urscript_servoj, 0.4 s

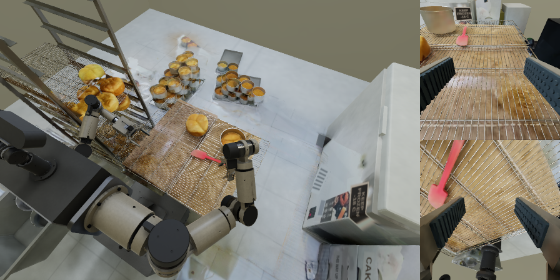R joints 162 -62 51 82 81 -120 -90, 387 -420 142, -8 28 -96, -69 -71 -15, 59. L joints 48 121 58 83 151 118 82, 347 48 123, -1 -93 -37, -100 1 1, 76. Camera 47 -521 1036, 45 24 -86, 48 -88 1
servoj([2.8280, -1.0840, 0.8947, 1.4282, 1.4114, -2.0884, -1.5665]) # right
rq_move(55) # right
servoj([0.8370, 2.1101, 1.0189, 1.4469, 2.6417, 2.0600, 1.4228]) # left
rq_move(0) # left

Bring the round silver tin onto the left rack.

servoj([2.8579, -1.1697, 0.9957, 1.1615, 1.3068, -1.9888, -1.3171]) # right
rq_move(100) # right
